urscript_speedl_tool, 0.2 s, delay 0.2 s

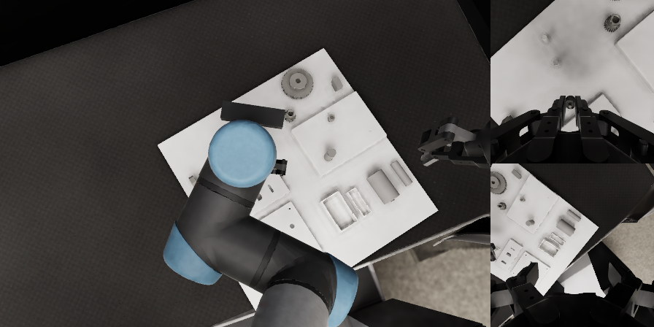R 269 534 103, -1 100 -3, 93 0 -37, 85. L 5 767 160, 3 99 16, 99 0 -15, 12. Camera 833, 0 98 21, 100 0 0

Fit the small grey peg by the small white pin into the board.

speedl(in_tool([0.000, 0.000, 0.000, 0.00, 0.00, 0.00]), a=5) # right
rq_move(0) # right
speedl(in_tool([-0.049, -0.019, 0.006, -0.01, 0.06, 0.00]), a=5) # left
rq_move(255) # left
